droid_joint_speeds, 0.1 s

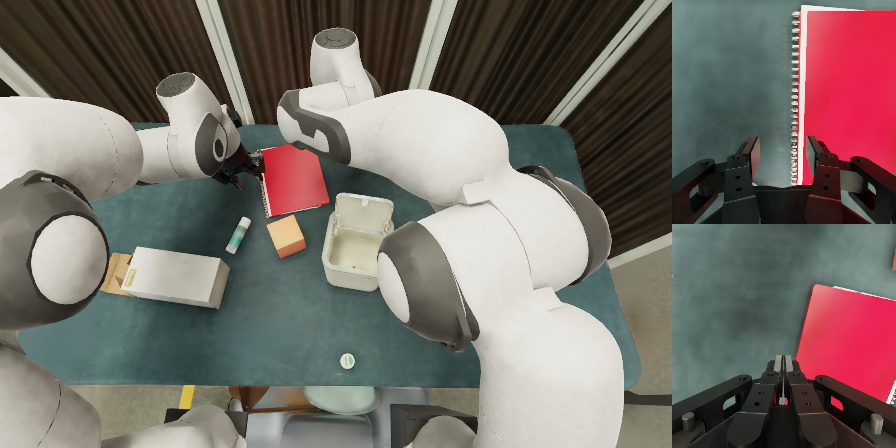R joints 18 40 4 -89 0 128 129, 650 15 99, -3 4 -100, -47 88 5, 1. L joints 15 26 -15 -120 -4 145 -57, 583 219 68, 0 -16 -99, 28 -95 15, 42. Camera 137 -22 863, 39 2 -92, 4 -100 0

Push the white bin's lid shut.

[-0.06, -0.41, 0.05, -0.35, -0.06, -0.11, -0.33, 1.00, 0.01, -0.07, 0.00, -0.04, 0.06, -0.16, 0.13, 0.29]
